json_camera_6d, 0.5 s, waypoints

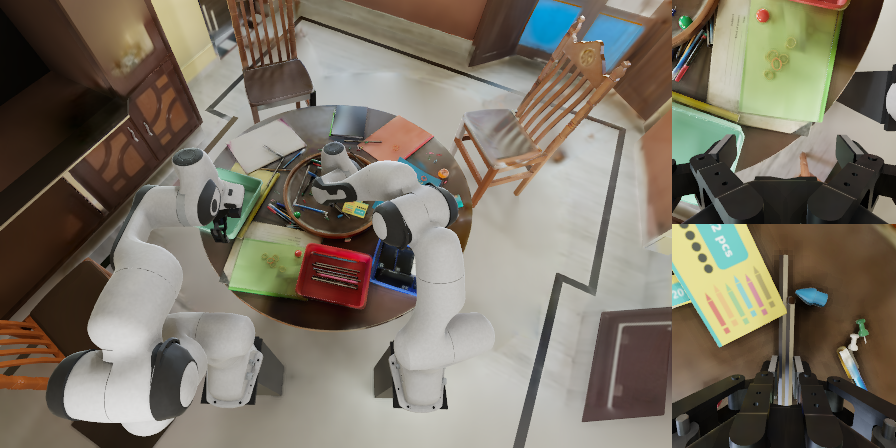R -11 -92 1454, -1 49 87, -74 58 -34, 12. L -333 12 1083, 2 51 86, -1 86 -51, 85. Camera 1257, 1 -50 -87
{"right": {"position": [-0.011, -0.092, 1.454], "rotation": [0.673, 0.647, -0.358, -0.739, 0.584, -0.336], "gripper": 0.012}, "left": {"position": [-0.333, 0.012, 1.083], "rotation": [1.000, -0.005, -0.019, -0.006, 0.861, -0.509], "gripper": 0.085}}

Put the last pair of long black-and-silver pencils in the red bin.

{"right": {"position": [-0.024, -0.125, 1.427], "rotation": [0.670, 0.646, -0.366, -0.742, 0.580, -0.336], "gripper": 0.000}, "left": {"position": [-0.333, 0.012, 1.083], "rotation": [1.000, -0.005, -0.019, -0.006, 0.861, -0.509], "gripper": 0.085}}
